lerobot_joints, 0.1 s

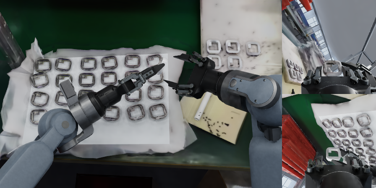R joints -20 71 20 84 155 24 74, 672 -96 226, 53 62 -58, -84 36 -40, 60. L joints 17 -69 22 -58 -100 17 33, 692 -66 202, 54 -83 15, -47 -15 87, 49. Camera 228 -42 989, 44 2 -90, 5 -100 0
{"right_j1.pos": -20.0, "right_j2.pos": 70.9, "right_j3.pos": 19.5, "right_j4.pos": 84.0, "right_j5.pos": 154.6, "right_j6.pos": 23.9, "right_j7.pos": 74.1, "right_grip.pos": 58, "left_j1.pos": 17.0, "left_j2.pos": -68.8, "left_j3.pos": 21.6, "left_j4.pos": -58.2, "left_j5.pos": -100.4, "left_j6.pos": 17.1, "left_j7.pos": 32.8, "left_grip.pos": 48}

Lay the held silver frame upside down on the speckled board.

{"right_j1.pos": -20.2, "right_j2.pos": 71.9, "right_j3.pos": 20.6, "right_j4.pos": 84.1, "right_j5.pos": 153.0, "right_j6.pos": 23.7, "right_j7.pos": 74.8, "right_grip.pos": 58, "left_j1.pos": 17.0, "left_j2.pos": -69.0, "left_j3.pos": 21.4, "left_j4.pos": -58.0, "left_j5.pos": -100.3, "left_j6.pos": 16.7, "left_j7.pos": 32.8, "left_grip.pos": 34}
